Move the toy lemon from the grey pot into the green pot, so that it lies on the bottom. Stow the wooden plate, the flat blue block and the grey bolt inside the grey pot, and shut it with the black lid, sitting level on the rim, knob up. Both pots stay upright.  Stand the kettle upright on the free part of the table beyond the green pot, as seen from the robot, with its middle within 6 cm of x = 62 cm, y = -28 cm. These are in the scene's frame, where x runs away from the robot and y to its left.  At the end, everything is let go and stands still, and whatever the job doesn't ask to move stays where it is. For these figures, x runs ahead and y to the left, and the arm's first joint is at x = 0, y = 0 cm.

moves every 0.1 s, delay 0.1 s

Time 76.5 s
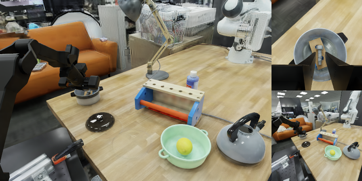C529 R433604439516583553598493481032

R500483499501500500515
R500483499
R500484500
R500489500
R500495500
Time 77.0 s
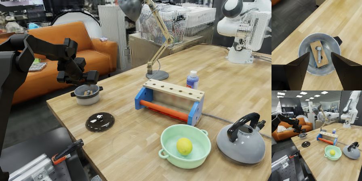C529 R433596438516583554598493481047

hold
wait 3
R502499499
R505501494
R512503489499501500500
R518505482499502500500
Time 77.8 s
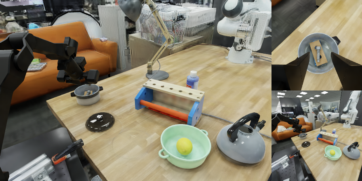C529 R435597436516583553598493481047

R522506476499503500500
R524508470500503500500
R525509464500503500500
R524510460499503500500
R522511456499503500500
